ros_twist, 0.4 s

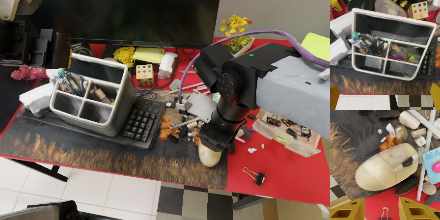R 247 -56 99, 3 9 -100, 91 -42 -1, 30. L 273 300 296, 45 2 -89, 2 -100 -1, 93. Camera 42 4 542, 51 14 -85, 16 -99 -7

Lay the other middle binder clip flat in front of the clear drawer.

right_twist: {linear: {x: 0.084, y: 0.078, z: -0.008}, angular: {x: -0.04, y: 0.03, z: 0.14}}
right_gripper: {position: 0.036}
left_twist: {linear: {x: 0.000, y: 0.000, z: 0.000}, angular: {x: 0.00, y: 0.00, z: 0.00}}
left_gripper: {position: 0.093}
